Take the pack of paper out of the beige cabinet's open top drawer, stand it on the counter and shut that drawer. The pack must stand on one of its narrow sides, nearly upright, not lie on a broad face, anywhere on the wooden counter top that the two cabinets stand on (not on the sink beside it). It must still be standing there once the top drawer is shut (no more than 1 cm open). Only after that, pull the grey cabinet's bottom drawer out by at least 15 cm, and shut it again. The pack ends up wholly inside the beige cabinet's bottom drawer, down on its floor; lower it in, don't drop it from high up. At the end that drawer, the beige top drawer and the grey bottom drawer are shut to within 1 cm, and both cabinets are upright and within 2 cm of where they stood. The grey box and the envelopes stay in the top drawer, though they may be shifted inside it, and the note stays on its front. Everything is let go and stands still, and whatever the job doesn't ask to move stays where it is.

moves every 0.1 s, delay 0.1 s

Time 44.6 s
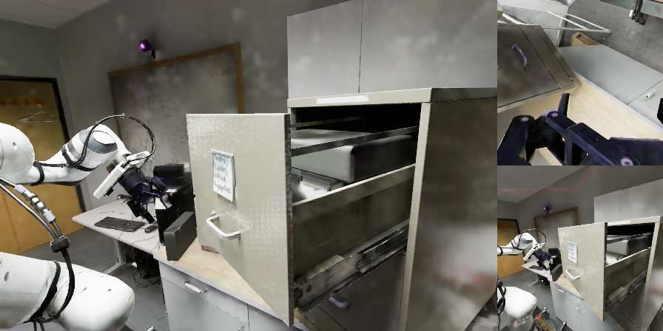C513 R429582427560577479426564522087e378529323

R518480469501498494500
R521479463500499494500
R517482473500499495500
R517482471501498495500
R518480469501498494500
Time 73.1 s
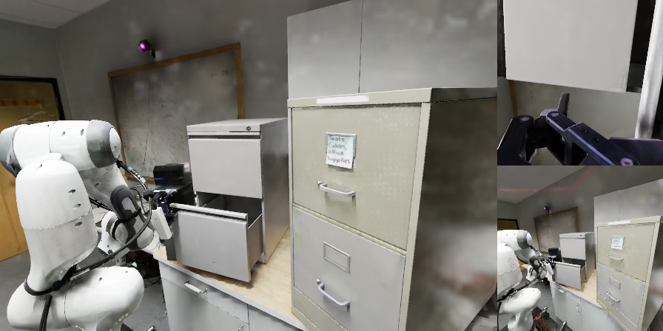C513 R415595510548477585511597520087e400516381

R519501539
R519501540
R522502545
R523502547
R520502542
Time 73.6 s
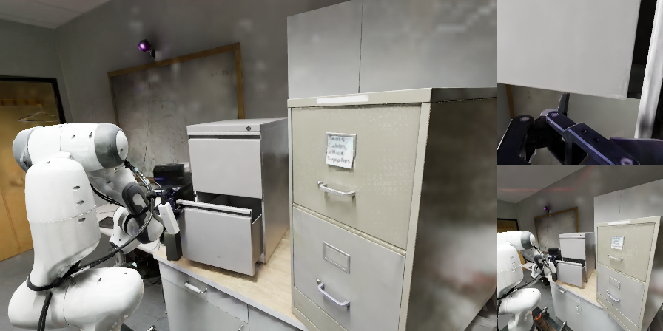C513 R420595521547477585511597520087e401518388

R521502544
R522502546
R520502541
R519502540
R517502536
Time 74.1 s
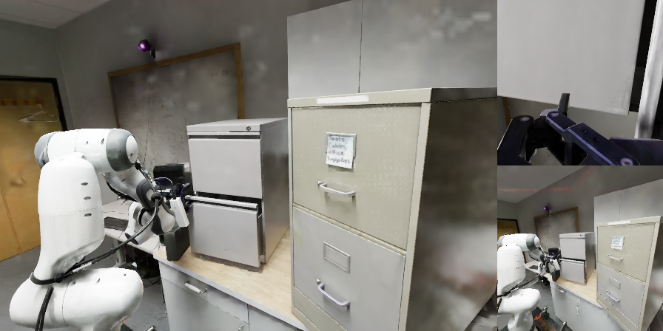C513 R426595535547477585511597520087e402522398

R514502529
R512502525
R510502522
R508502516
R507502514
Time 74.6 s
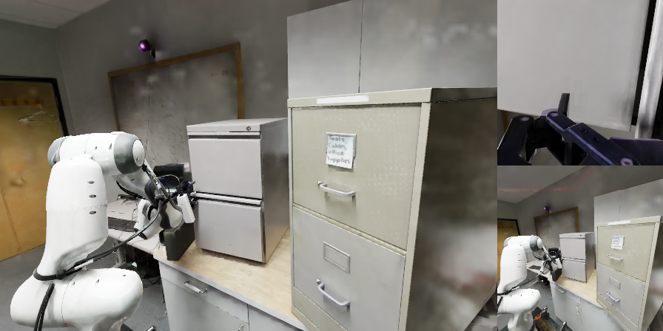C513 R430595543548477585511597520087e403525404

R506502512
R505502511
R505502510
R505502510
R504502509
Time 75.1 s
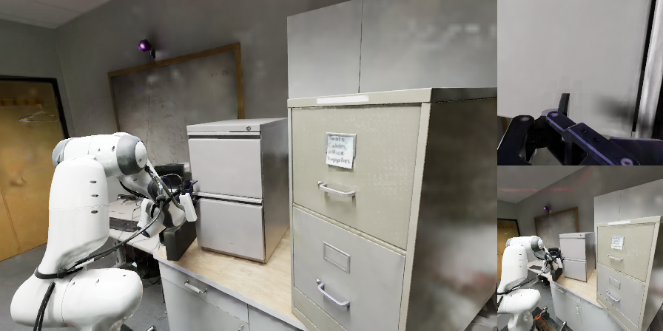C513 R432595547548477585511597521087e403527406

R504502509
R504502508
R504502508
R504502508
R503502506
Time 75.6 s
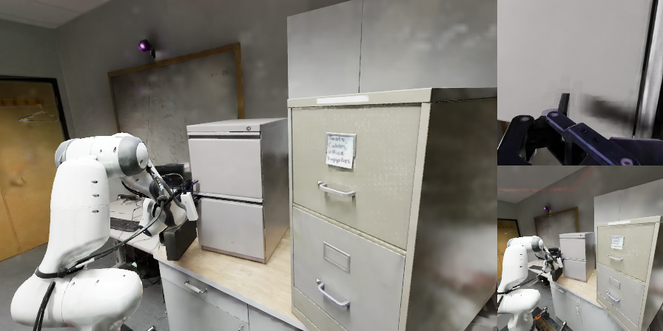C513 R433595549548477585511597521087e404528407

R502502505
R502502505
R502502505
R502502505
R502502505
R502502505
R502502505
R502502505
R502502505
R502502505
R502502505
R502502505
R501501502
R499500499
R498501495
R496502491
R494504485
R491506479
R486509469
R482511459
R486511447
R493507439500501501500
